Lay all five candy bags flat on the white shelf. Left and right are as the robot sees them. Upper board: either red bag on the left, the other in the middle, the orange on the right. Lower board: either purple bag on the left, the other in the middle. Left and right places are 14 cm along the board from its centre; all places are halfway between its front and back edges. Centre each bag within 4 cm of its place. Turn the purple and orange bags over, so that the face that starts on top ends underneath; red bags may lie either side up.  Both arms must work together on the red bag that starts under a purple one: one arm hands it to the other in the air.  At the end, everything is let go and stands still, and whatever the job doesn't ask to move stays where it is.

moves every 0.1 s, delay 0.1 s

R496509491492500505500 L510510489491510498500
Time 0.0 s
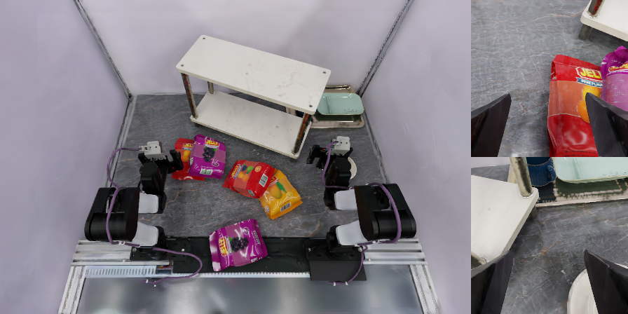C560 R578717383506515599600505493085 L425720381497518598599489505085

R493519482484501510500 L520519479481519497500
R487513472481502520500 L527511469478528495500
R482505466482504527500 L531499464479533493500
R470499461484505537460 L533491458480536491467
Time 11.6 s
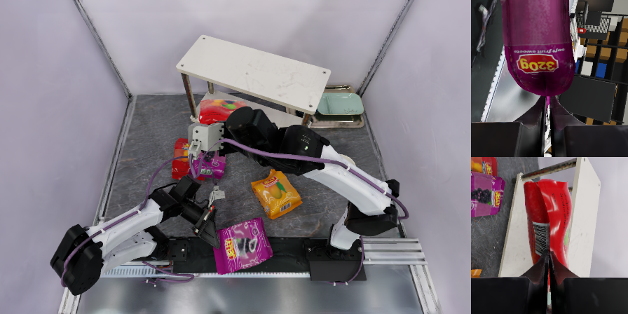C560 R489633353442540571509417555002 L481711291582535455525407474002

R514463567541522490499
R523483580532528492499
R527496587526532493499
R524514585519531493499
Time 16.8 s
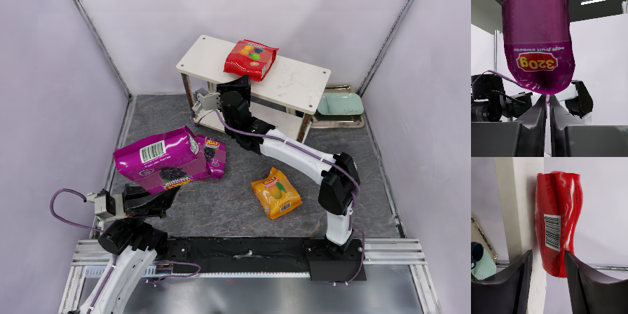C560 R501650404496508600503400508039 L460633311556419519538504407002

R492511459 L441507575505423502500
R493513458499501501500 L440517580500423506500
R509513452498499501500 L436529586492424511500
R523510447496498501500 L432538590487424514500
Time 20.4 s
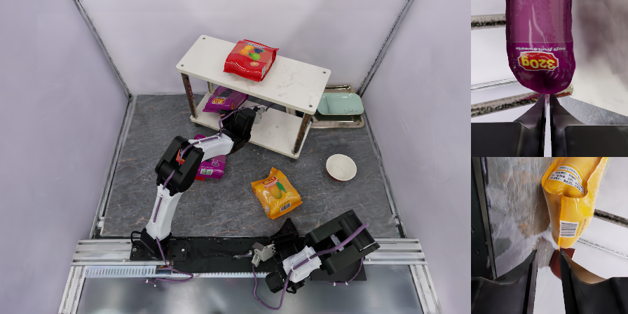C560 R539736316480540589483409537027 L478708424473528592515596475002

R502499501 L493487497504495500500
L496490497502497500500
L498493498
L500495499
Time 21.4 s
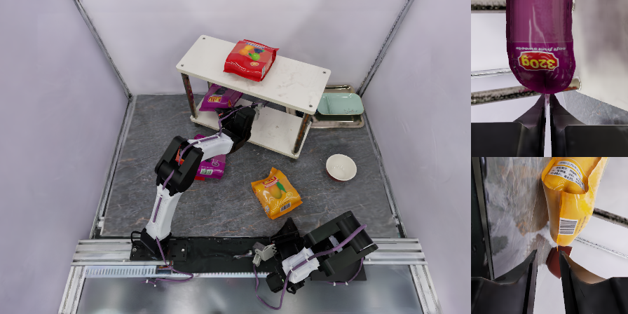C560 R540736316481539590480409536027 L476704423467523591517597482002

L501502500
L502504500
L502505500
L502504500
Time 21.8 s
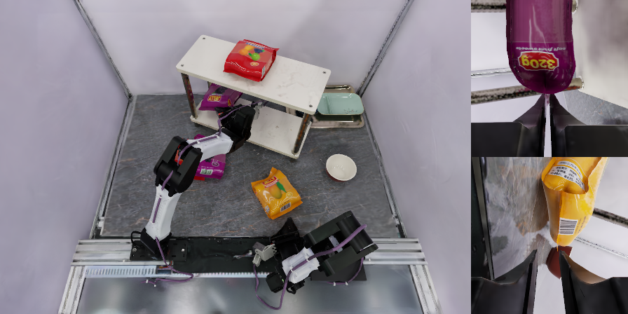C560 R540736316481539590480409536027 L476703423467523591517597482002

L502503501
L502503501
L501503501
L501502501
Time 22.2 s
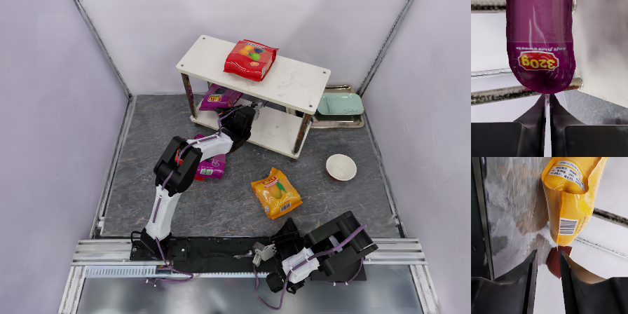C560 R540736316481539590480409536027 L476704423467524591517597481002

L501502501
L501502500
hold
R491502506499497500500 L500509500501499499500
R483504511499495500500 L500516501502498498500
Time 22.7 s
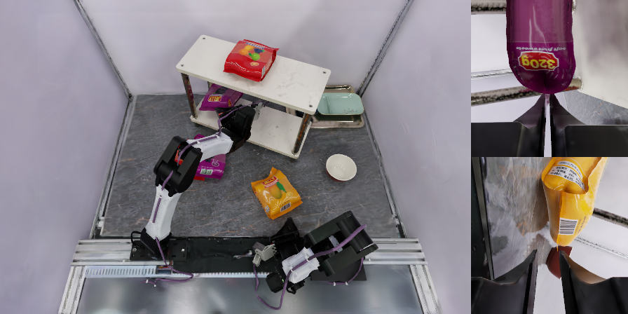C560 R540736316480540590480409536027 L476704423467524591517597481002

R480503520500495500500 L501526500502498498500
R479501526501496500500 L501536500502498499500
R487500527502499500500 L500546499
R494499526502501499500 L497553498
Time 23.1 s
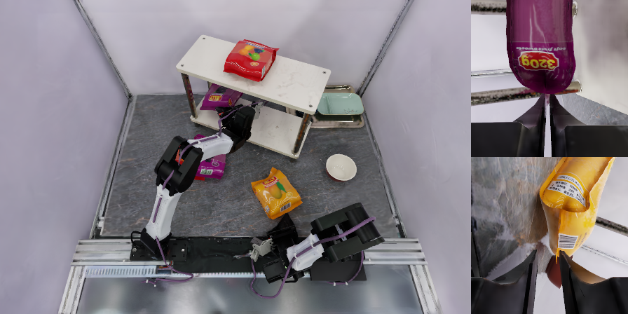C560 R538738322479542589479410538027 L477704424468522592520597484002

R495498517 L495554496497498503500
R495497510 L495551495497498504500
R494497504 L495538495498498503500
R495497503 L495530495498498502500
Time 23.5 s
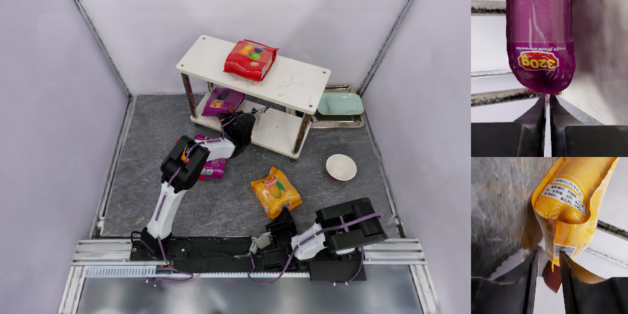C560 R537738326481541589478410537027 L477714424468522592519597483002

R496494506501500500473 L494528494497498503500
R496490509501499499473 L494527494496498504500
R500486509501500498484 L494527494496499504532
R504486508500500495500 L494527494496498504532
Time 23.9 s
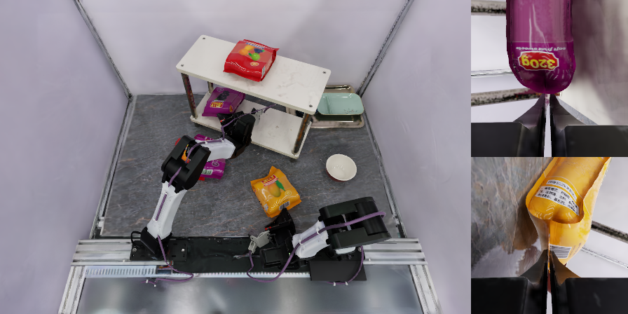C560 R536736328480540589479409536002 L477714424468522592520597484004

R508478504500501493500 L492526486497498503526
R511469502501501491500 L492524478496499503500
R509459500503501494499 L491521468496499501500
R503453499504501498499 L494511463499500498500
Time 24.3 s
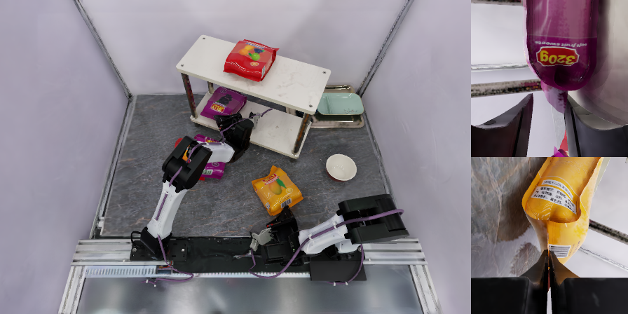C560 R538731328481544588476411539002 L474720421465521591519597485033

R498459499504501501499 L500498464504499486500
R494466498504500503499 L503493467507499476500
R496477499504500501499 L507484470512496462500
R497483500504501501499 L508479470516494452500
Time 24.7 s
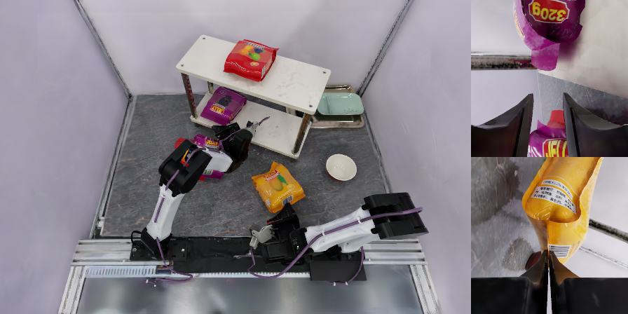C560 R537722327480544588479411540002 L473722410465522591532594490032

R497486501504501501499 L509475461517493444508
R496487501504501502499 L509475453516494441508
R495488501504500502499 L505483441512494440506
R495488501504500502499 L503491434510494439500
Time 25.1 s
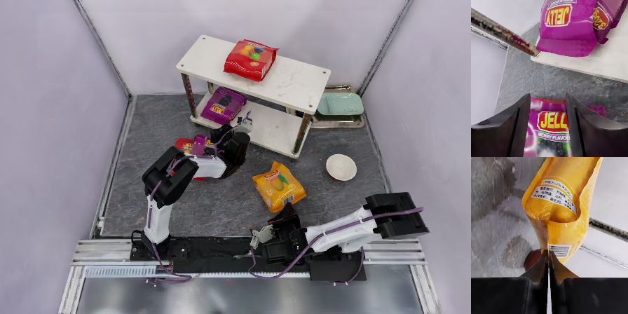C560 R538721327481544588478411540002 L475712400471519594576565511039

R495489501504500502499 L498502427507494440500
R497490502504500502499 L495509423505494440500
R499492502504500501499 L491517422503494440488
R500494503504501500499 L488521423501493440488
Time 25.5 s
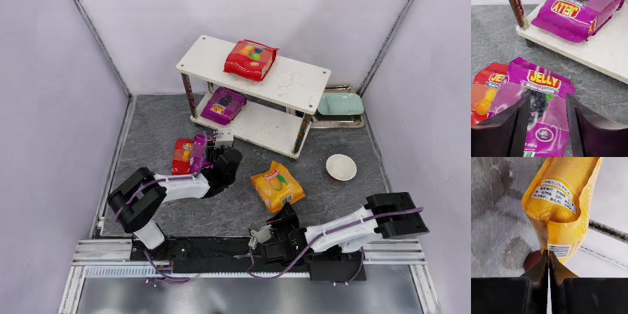C560 R536720327480544588479411540002 L475707379480521596598505519038

R500494503504500500499 L484530431499492440491
R500496502 L480537437496491440500
R500498501 L474548452493488443500
L471555463491486445500
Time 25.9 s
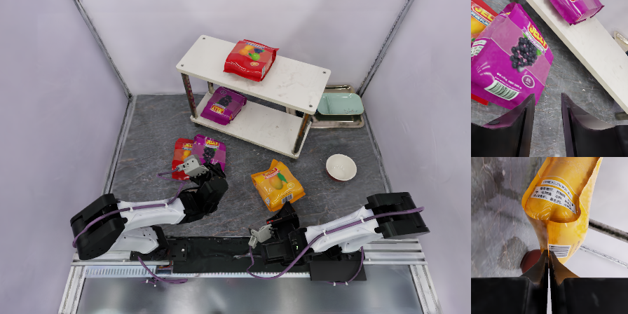C560 R536719327480541589480409537002 L472711359491525596579443522028

L471556478490485455500
L474555486489486463500
L478544493490489477500
L479538496490491488500
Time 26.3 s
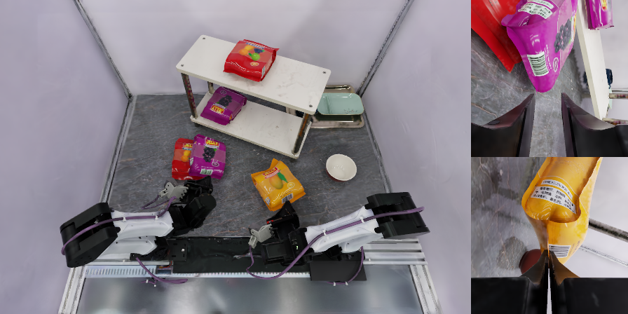C560 R536718327480540589480409536002 L463724352490533594542416534028

L485529495492496496500
L490523494492499501500
L494519493493502504500
L494517493493502505500
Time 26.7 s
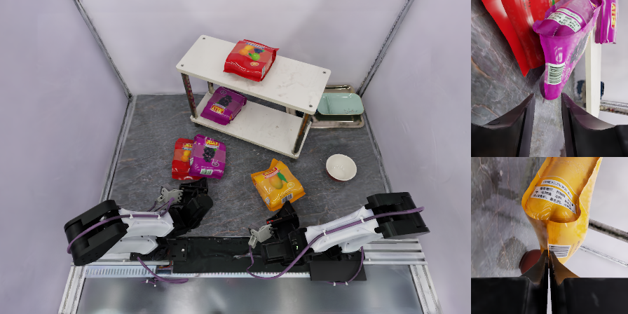C560 R536718327480540589480409536002 L460728353488536592529412538028

L494518493493502506500
L493518492493502507500
L492518492493502508500
L492516493494502508500
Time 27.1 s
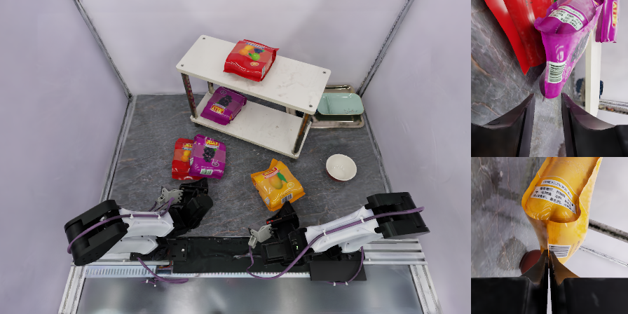C560 R536718327480540589480409536002 L461729352489538592528412539028

L493512495496501506500
L496507497497500504500
L498503499499500503500
hold
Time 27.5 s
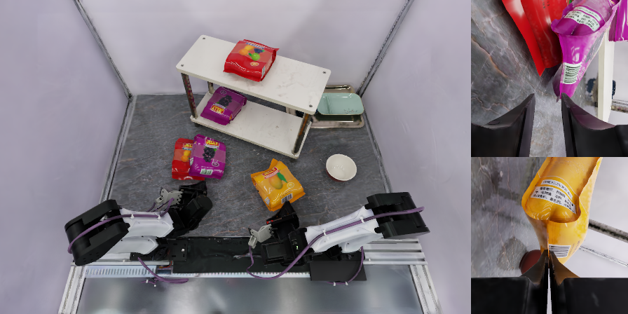C560 R536718327480540589480409536002 L459732351488541590533416543028

L502497501
L502496501
L502496501
L502496502
L502496502
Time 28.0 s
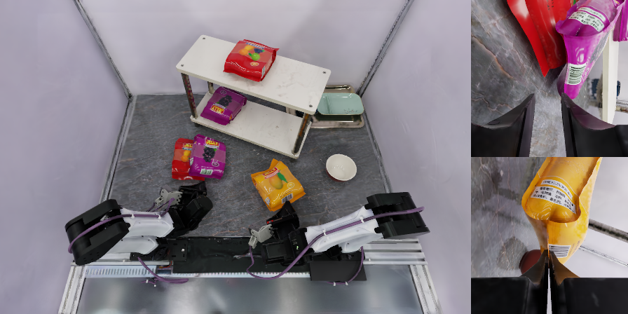C560 R536718327480540589480409536002 L458733350487542590534417544028

L502496502
L502496502
L501496502
L500497502
L500498501
hold
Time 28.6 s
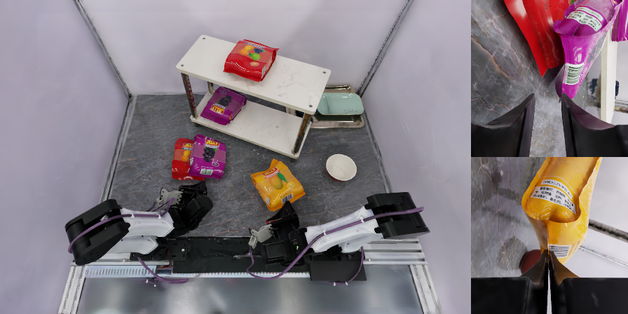C560 R536718327480540589480409536002 L459732351487542590534416544028

hold
hold
hold
hold
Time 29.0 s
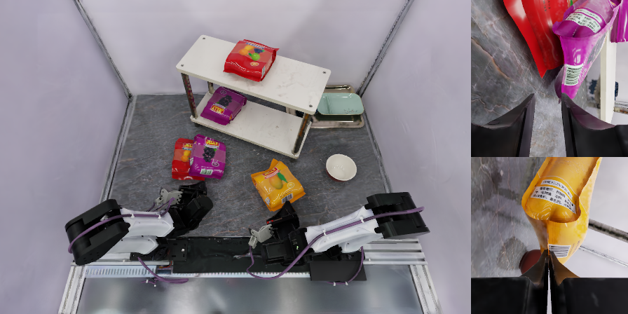C560 R536718327480540589480409536002 L458732351487541590534416543028

R496492502501499501499 L506498507501501498500
R491484504503497503499 L511496514501502497500
R485468508504495509499 L511497522501502498500
R479454511506494515499 L511497526501503498500
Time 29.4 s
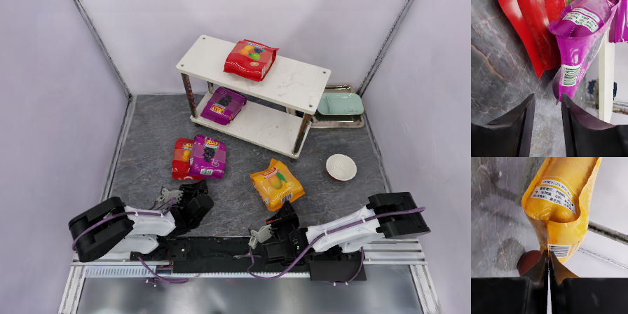C560 R535717327478540589479409535002 L459732353486540590533416543028

R476434515508492523499 L507500524499502498500
R474420518510491528499 L503504520498502499500
R476406519513489533499 L504502513498502499500
R476396518515486537499 L505502506499503499500
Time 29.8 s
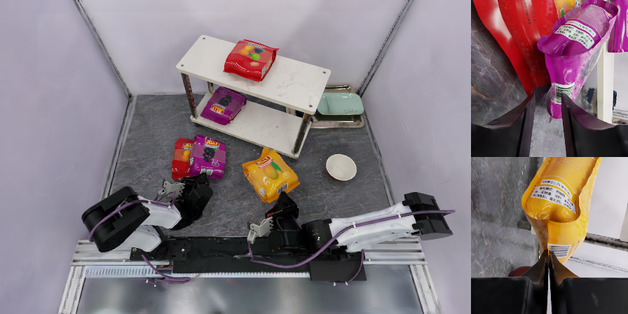C560 R530700331464529589496404529002 L459733360483540590532416544028

R478392515518482539499 L506501501499504499500
R479389512522478541499 L504501500499503499500
R484386507527475543499 L503502502498503500472
R489381502533473546499 L503502505497503501472
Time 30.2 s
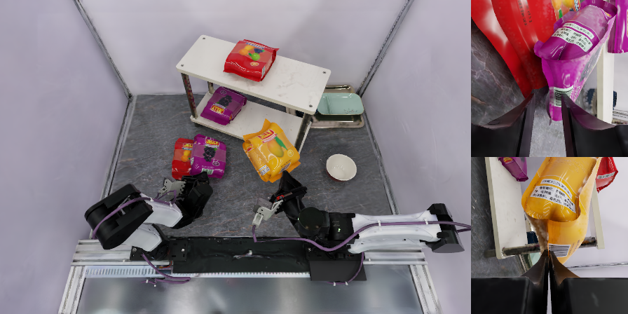C560 R529675338454503589524404516002 L459733361484540590533416544023

R498376493538471548499 L502500504495502502483
R506371485542469551499 L499503499492502506500
R515368477544466553499 L500494496492502507500
R523367471545465556499 L500486494492502507500
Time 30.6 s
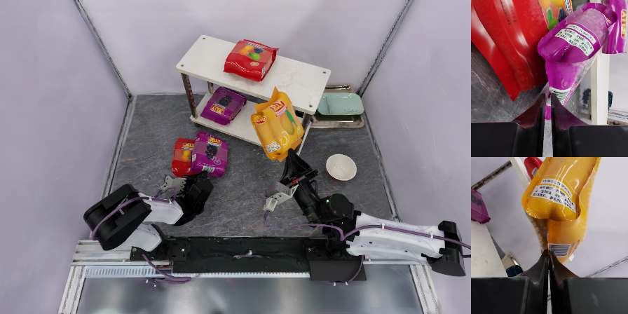C560 R532653344452468581554416499002 L461730364484541590532416544004

R525370468541459559499 L500476492494502505497
R525372465538453561499 L499471489495502504498
R521380467529446561499 L499474489497502502499
R519392467522440558499 L504473493500502499499
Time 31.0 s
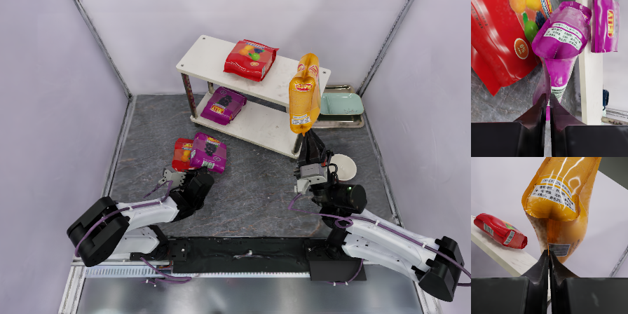C560 R540630350467432566588454497002 L461721363484543589534418546002

R514411470515436554499 L506477498502501496500
R510425475511435550499 L507479502504500495500
R501448491503437547499 L507481504505499493500
R493468507497439544499 L507481504505499493500
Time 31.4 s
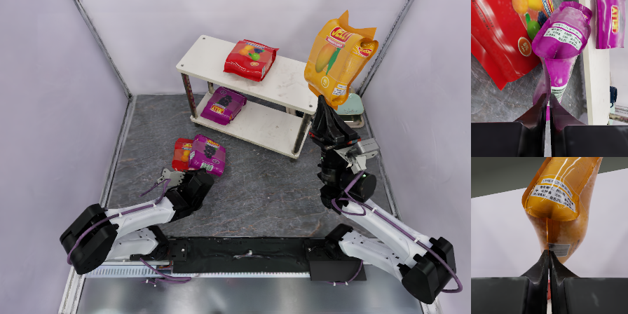C560 R547612353487417555593508535002 L461720361484545588538421548002

R488492528486449544499 L507481504506499493500
R486507544476457545499 L507481504506499493500
R485519551471469544499 L507482505506499493500
R485523554469478544499 L505483506505498493500
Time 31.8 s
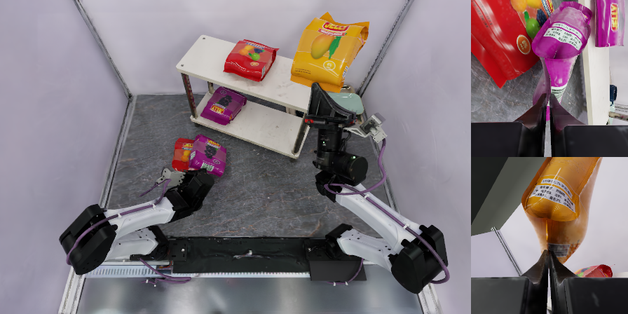C560 R546617367500430572561557555002 L461719361485545588538421547002

R485519547475487541499 L504486506505498494500
R483512540481491538499 L502491504504498496500
R482500530489493533499 L500495503502499498500
R483490524496494530499 L499498502
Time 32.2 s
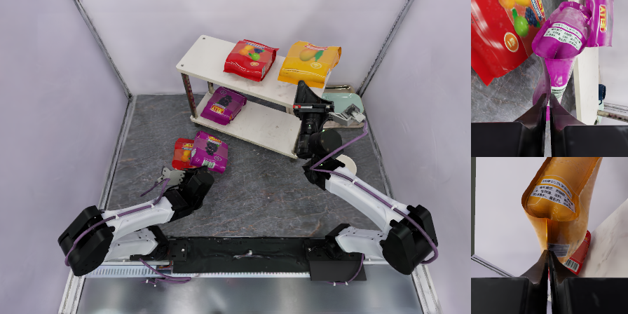C560 R543634386519466592534590526002 L463716362486543589534418545002

R483475514503493524499 L499498501
R482466508508491519499 L499499501
R483461501512489514499
R485458496514488511499
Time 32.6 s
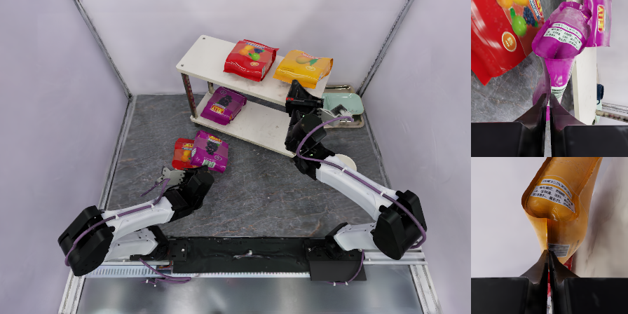C560 R541641393530482594521597512002 L463715362486543589533417545002

R486457494515487509499
R485457493515487508499
R485457493515487508499
R485457493515487508499
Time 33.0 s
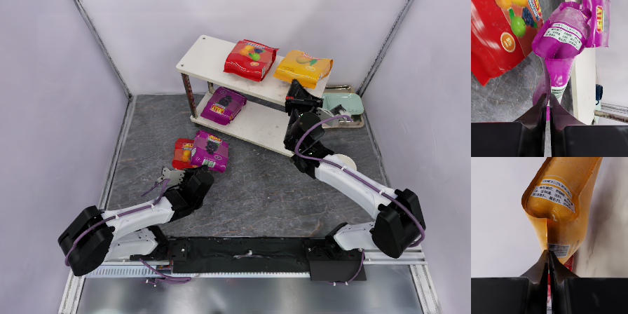C560 R541641393531483594518598512002 L463715362486542590533417544002

R485459494514487507499
R485466494513488505499
R485475495510489502499
R487484496507490500499
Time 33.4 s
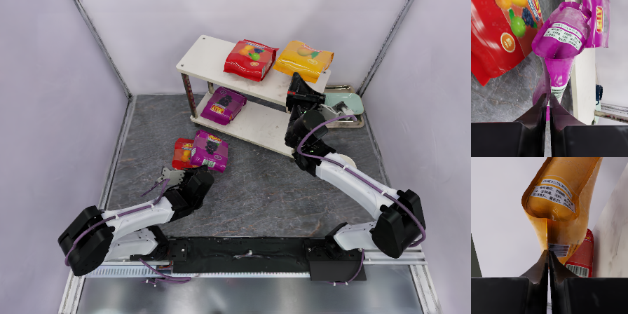C560 R541633393529478593511597520002 L463715362486542590533417544002

R488490497505492499499
R490493498503493498499
R494495498502496498499
R496498499501497499499
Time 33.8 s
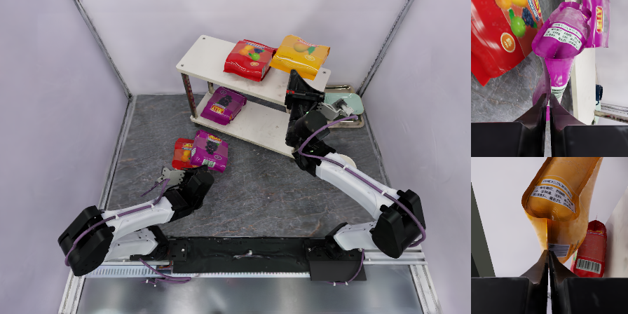C560 R538631392523474594509596525002 L463715362486542590533417544002

hold
hold
R503500499
R503500499
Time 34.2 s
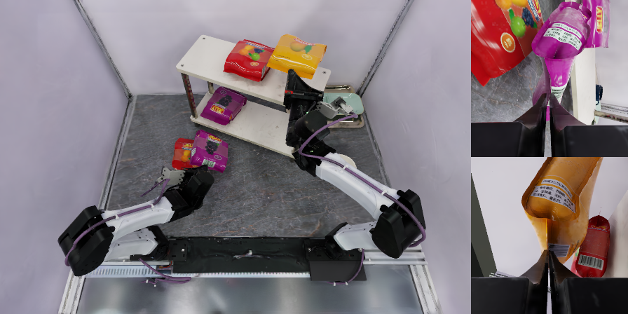C560 R537630392521473594510596526002 L463715362486542590533417544002

R503500499
R503500499
R503500499
R503501500
R502502500
R502503501
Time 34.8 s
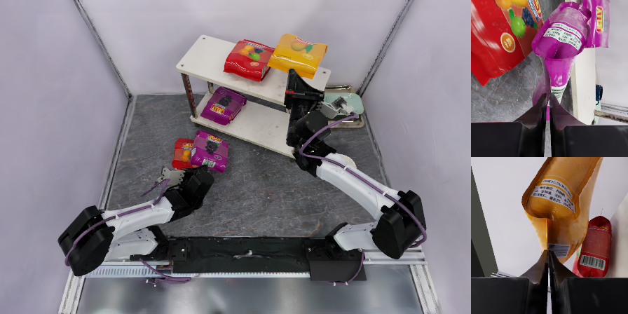C560 R537629392521472594509596527002 L463715362486542590533417544002

R501503501
R501503501
R501508500499501502499
R502513498500500505499
R502522497499500506499
R502530496499499506499
R500531497499499504499 L501505493492506504500
